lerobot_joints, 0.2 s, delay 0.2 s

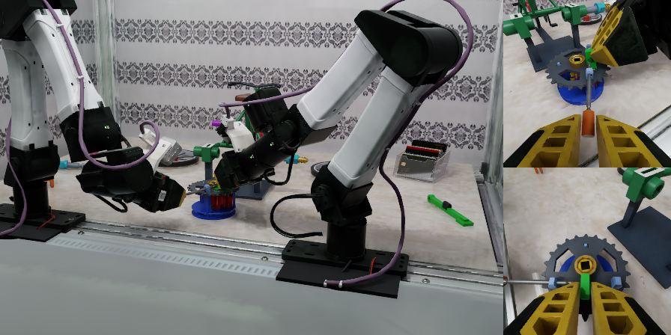R joints 61 60 13 12 -2 0, 143 -42 75, 38 73 -56, 88 -47 -1, 8. L joints -112 93 33 -15 -67 -70, 58 22 66, 83 -42 -37, -47 -88 -6, 11. Camera -865 -412 398, 92 29 -27, 30 -95 1
{"right_j1.pos": 61.5, "right_j2.pos": 59.9, "right_j3.pos": 13.3, "right_j4.pos": 12.5, "right_j5.pos": -1.8, "right_j6.pos": 0.1, "right_grip.pos": 8, "left_j1.pos": -111.5, "left_j2.pos": 93.1, "left_j3.pos": 32.7, "left_j4.pos": -14.7, "left_j5.pos": -67.0, "left_j6.pos": -70.0, "left_grip.pos": 12}

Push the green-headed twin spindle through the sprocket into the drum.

{"right_j1.pos": 61.4, "right_j2.pos": 60.7, "right_j3.pos": 11.4, "right_j4.pos": 10.0, "right_j5.pos": -1.9, "right_j6.pos": 0.1, "right_grip.pos": 0, "left_j1.pos": -110.2, "left_j2.pos": 93.5, "left_j3.pos": 35.1, "left_j4.pos": -17.5, "left_j5.pos": -65.6, "left_j6.pos": -71.5, "left_grip.pos": 9}
